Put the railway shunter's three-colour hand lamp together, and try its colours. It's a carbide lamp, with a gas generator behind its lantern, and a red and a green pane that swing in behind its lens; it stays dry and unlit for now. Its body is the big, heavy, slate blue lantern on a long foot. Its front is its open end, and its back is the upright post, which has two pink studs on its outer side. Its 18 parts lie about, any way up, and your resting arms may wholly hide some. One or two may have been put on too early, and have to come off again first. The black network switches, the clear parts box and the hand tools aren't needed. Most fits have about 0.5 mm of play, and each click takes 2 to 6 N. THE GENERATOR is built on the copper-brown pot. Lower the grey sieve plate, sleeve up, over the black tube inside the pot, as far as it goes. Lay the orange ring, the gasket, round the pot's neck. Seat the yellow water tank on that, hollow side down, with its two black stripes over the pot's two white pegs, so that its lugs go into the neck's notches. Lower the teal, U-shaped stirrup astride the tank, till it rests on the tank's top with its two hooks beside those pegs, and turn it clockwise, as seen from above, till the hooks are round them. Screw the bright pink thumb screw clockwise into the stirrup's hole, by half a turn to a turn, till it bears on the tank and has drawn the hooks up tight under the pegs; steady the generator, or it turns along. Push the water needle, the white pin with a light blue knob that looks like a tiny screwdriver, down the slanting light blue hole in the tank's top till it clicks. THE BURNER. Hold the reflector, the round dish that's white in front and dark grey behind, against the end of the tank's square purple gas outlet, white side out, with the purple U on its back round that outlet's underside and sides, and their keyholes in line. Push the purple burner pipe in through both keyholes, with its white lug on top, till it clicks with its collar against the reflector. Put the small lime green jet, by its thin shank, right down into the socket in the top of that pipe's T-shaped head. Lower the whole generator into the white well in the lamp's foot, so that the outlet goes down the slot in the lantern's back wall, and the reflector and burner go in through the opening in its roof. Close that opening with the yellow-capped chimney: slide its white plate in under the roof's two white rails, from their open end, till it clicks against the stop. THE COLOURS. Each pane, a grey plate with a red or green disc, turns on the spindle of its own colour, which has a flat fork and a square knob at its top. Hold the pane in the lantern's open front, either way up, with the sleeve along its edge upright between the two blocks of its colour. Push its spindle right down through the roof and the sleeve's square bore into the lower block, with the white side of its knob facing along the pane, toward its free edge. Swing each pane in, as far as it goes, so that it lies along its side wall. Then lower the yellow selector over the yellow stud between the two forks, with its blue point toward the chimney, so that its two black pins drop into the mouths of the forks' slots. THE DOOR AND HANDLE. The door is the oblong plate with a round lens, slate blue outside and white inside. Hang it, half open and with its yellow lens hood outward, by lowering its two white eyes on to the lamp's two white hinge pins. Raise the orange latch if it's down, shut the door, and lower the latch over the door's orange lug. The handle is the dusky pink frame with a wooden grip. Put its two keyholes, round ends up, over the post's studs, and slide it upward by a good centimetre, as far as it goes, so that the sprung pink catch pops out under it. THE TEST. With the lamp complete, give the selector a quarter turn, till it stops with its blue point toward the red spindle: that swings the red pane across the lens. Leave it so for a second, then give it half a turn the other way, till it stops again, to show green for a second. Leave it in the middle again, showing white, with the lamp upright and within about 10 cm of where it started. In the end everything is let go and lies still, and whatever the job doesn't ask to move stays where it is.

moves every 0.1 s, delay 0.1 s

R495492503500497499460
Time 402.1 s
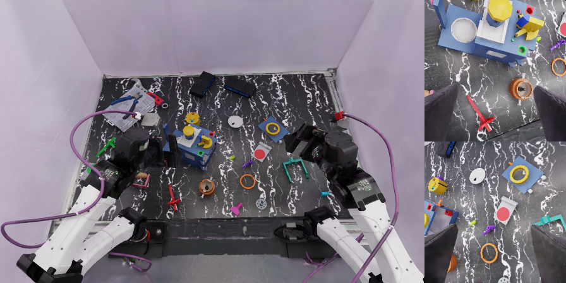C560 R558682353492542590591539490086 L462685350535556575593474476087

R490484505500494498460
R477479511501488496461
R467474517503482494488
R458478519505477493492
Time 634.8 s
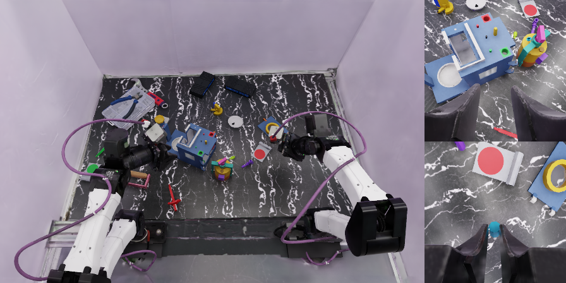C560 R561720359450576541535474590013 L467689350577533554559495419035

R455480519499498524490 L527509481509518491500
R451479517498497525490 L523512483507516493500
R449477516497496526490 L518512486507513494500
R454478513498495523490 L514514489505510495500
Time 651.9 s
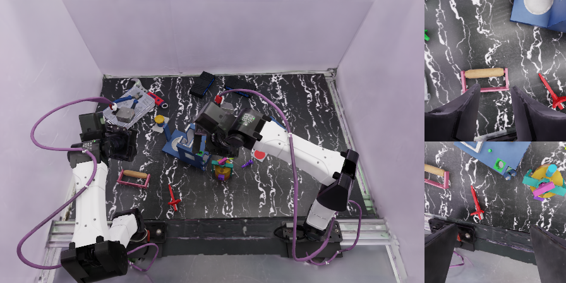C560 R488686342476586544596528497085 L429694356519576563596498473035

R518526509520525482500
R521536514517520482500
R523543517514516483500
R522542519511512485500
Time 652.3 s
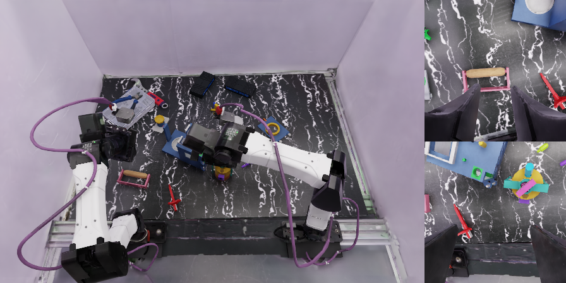C560 R490693341495583555597516484085 L428693356519575563596499473035

R515531518510509489500
R509524517509506493500
R506519516509505495500
R507519515508504495500
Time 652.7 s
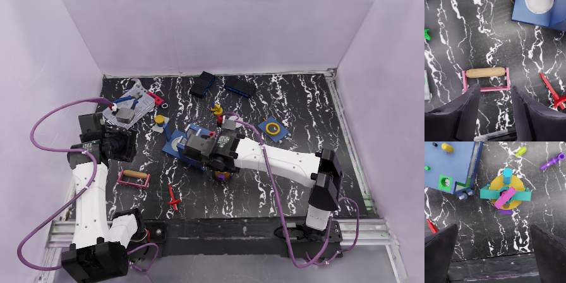C560 R497706343509582556598504479085 L428694355519575563596499473035

R507516515507504495500
R507514515507504495500
R507512514507503495500
R507513513507503495500
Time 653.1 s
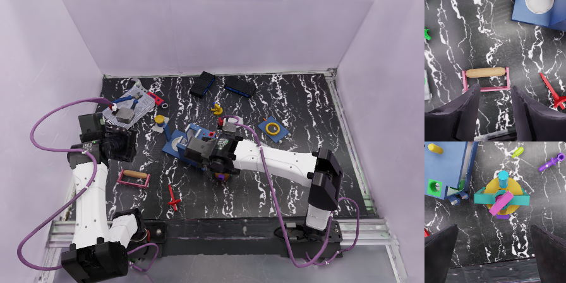C560 R498709343511582556597502478085 L428694355519575563596499473035

R507513513507503494500
R507512513507503494500
R507510513507502494500
R507508512507502495500
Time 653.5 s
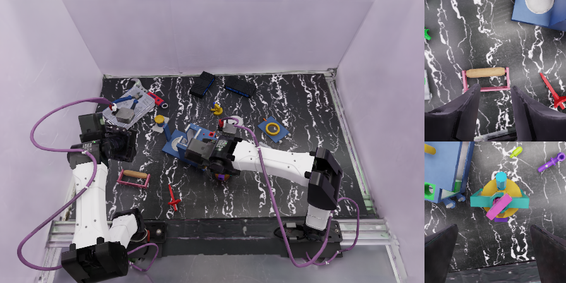C560 R498713344512582556597501477085 L428694355519575563596499473035

R506505512507502495500
R506503512507502495500
R506502512507502495500
R506502512507502495500
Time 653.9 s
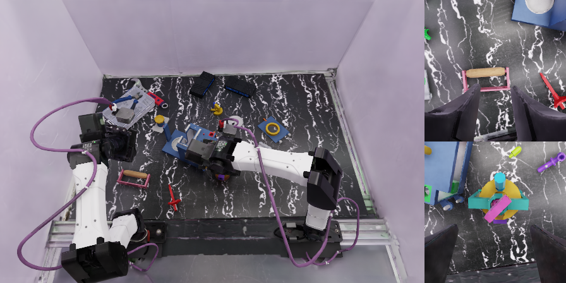C560 R499714344513582556597501477085 L428694355519575563596499473035

R505502510507502496500
R504501508506501497500
R503500505504501498500
R501499503
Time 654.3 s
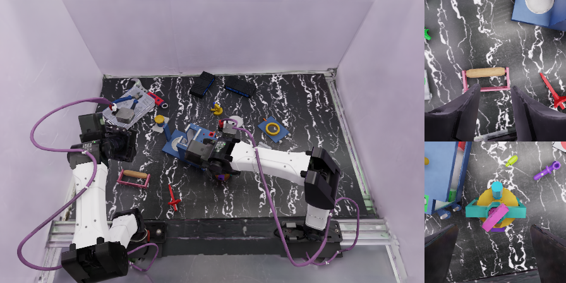C560 R500715347516579560597498476085 L428694355519575563596499473035

hold
hold
hold
hold
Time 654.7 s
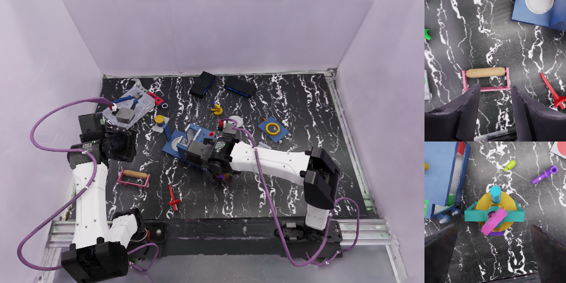C560 R501715348517577561597498476085 L428694355519575563596499473035

hold
R500506501
R500513502
R500513502
R501515503
R500513504
R500514504
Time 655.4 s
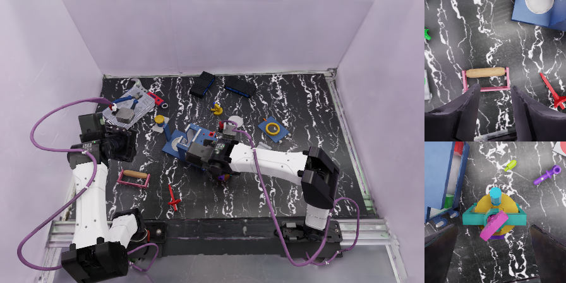C560 R501718348517577561597498475085 L428694355519575563596499473035

R500511503
R499510503
R500510503
R501511503
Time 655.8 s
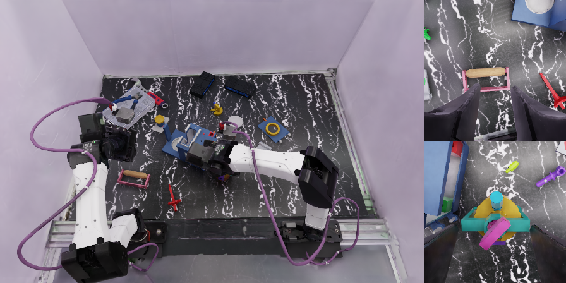C560 R500721349517577561597499475085 L428694355519575563596499473035

R502512503
R501511502
R501508501
R500505500
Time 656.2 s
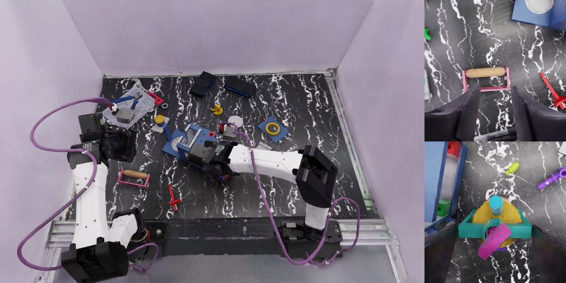C560 R501723350517577561597499475085 L428694355519576563596499473035

R501504500
R501503499
R501503499
R501503499
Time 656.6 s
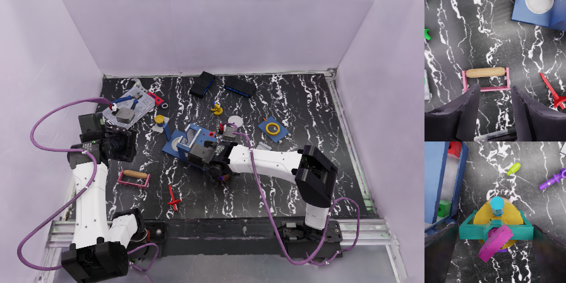C560 R500724350517577562597499475085 L428694355519576563596499473035

R501502499
R501502499
R500502498
R499501498
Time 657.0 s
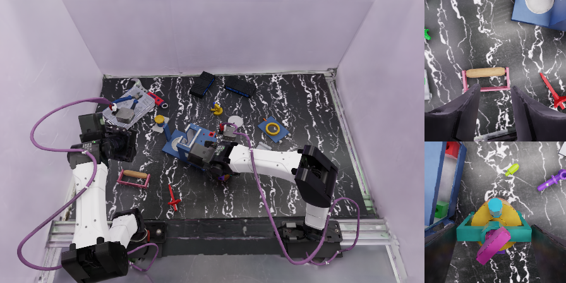C560 R501724350517577561597498475085 L428694355519576563596499473035

R498500498
hold
hold
hold
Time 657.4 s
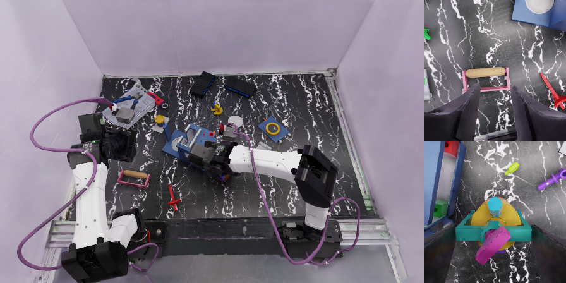C560 R501725350517578561597498475085 L428694355519576563596499473035

hold
R499499500500500500460
R499499500500500500460
R500499500500500500460
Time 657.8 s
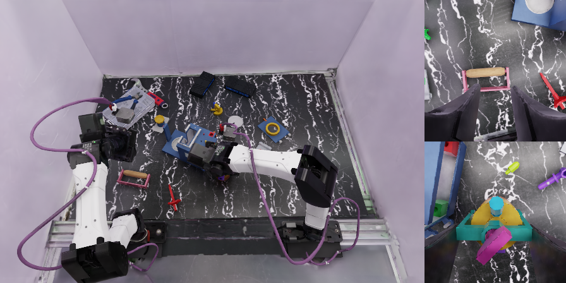C560 R501725350517578561597498475078 L428694355519576563596499473035

R500499500500500500460
R500499500500500500460
R501492500
R501484500
R501477500
R500469501
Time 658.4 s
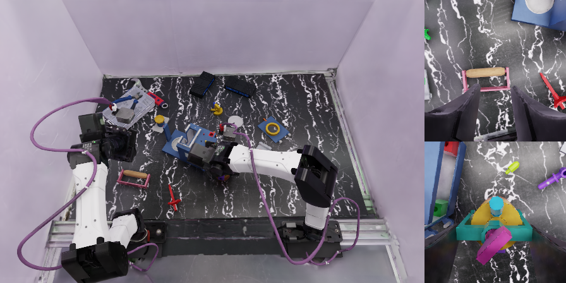C560 R501725349517578560597497476079 L428694355519576563596499473035

R500471503
R498474506504501502490
R498479506505501502490
R499482506505501502490
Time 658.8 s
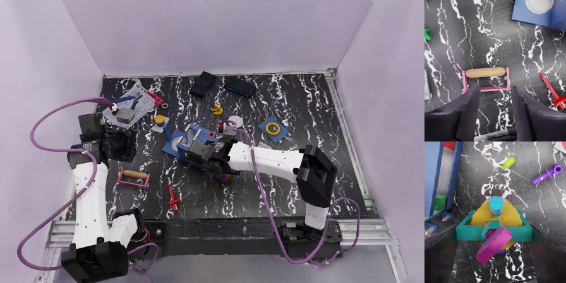C560 R502722348519580557597494476079 L428694355519576563596499473035

R497482507505501503490
R496482508506501504490
R496483507505501504490
R498486506505501503490
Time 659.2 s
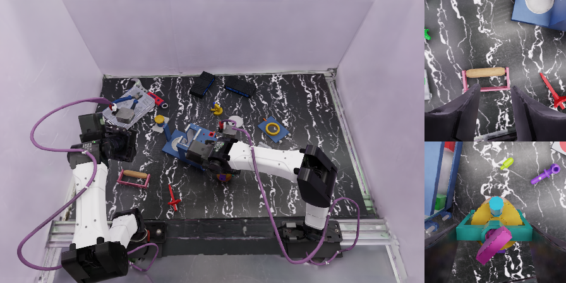C560 R502720348519580557597495476079 L428694355519576563596499473035

R500488506505501502490
R501490505504501501490
R501491504504500501490
R500492503503500502490
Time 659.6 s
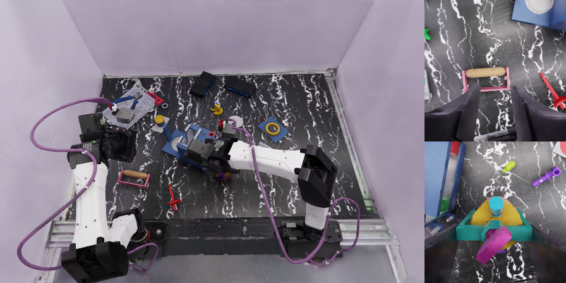C560 R501719349518579559597496476079 L428694355519576563596499473035

R500494502
R500498501
R500502500
R499504500
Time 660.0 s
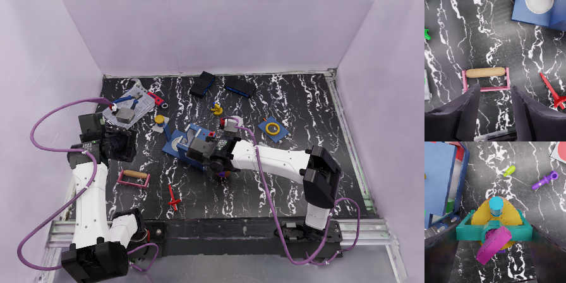C560 R501716350517577561597498475079 L428694355519576563596499473035

R499505500
R499504500
R499504499
R500504499
R501505499
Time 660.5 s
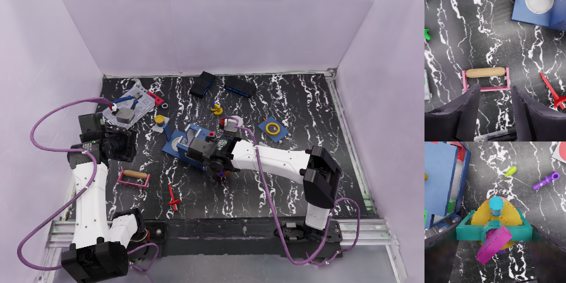C560 R501716350516577561597499475079 L428694355519576563596499473035

R501504499
R501504499
R502504499
R502504499
R500488496499498499490
R499471494500496500490
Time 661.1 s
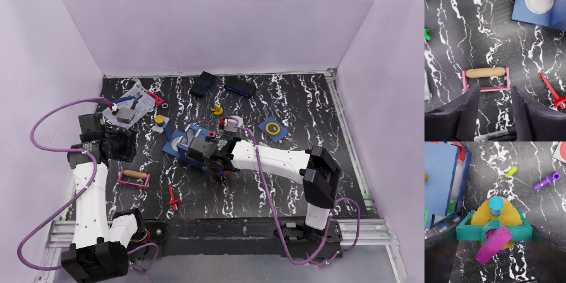C560 R501716350516577561597499475079 L428694355519576563596499473035

R504459485500488500490
R509450478500482501490
R512453471500475501490
R513461466499471501490
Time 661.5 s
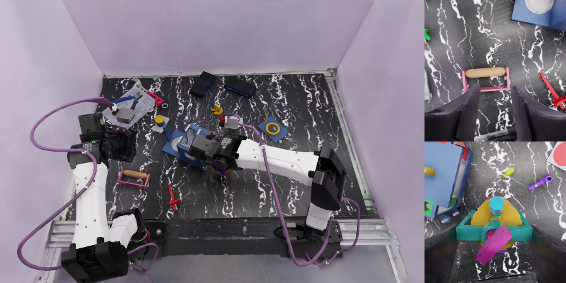C560 R502708348512576564599499483079 L428694355519576563596499473035

R511477466498469498490
R504489469497468497490
R495492473497468499490
R490491475497467501490
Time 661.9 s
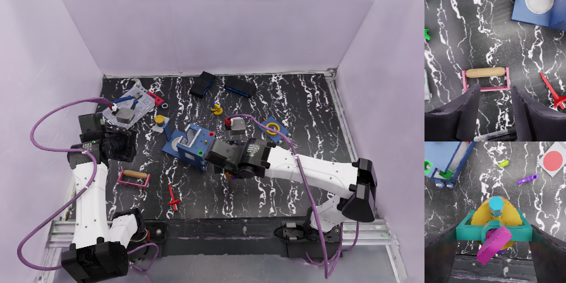C560 R509700340499576565600497505079 L428694355519576563596499473035

R486489477497467503490
R483487478498466504490
R480488481498466504490
R478489483498466504490
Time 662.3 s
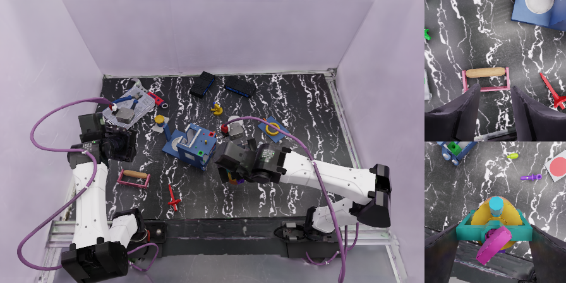C560 R512698333483577561594494534079 L428694355519576563596499473035

R475489484498465504490
R474489485498465505490
R471489486498464506490
R469488488498464507490
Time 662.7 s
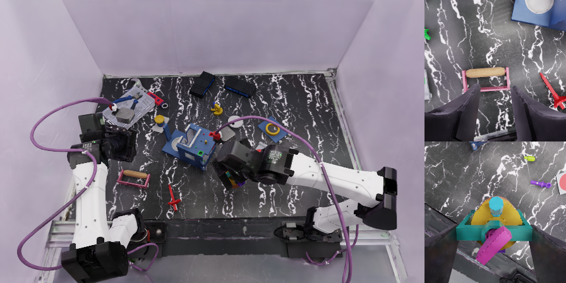C560 R510697329469579553580492559079 L428694355519576563596499473035

R465488491498464507490
R462487492498464508490
R455488494498463508490
R449487496498463509490
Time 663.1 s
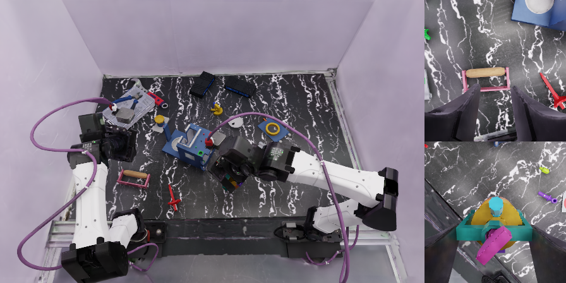C560 R509698328458581540561492579079 L428694355519576563596499473035

R439487500498463511490
R434486502499463512490
R432491504499466513490
R432497505499469513490
